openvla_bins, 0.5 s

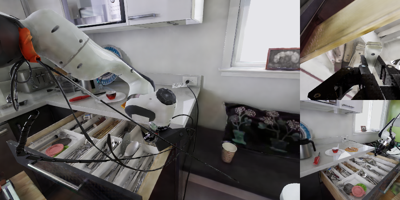R 23 202 744, -9 63 77, -87 33 -37, 20. Camera 412, -6 -92 -39

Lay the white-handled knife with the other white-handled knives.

135 140 162 133 151 127 0
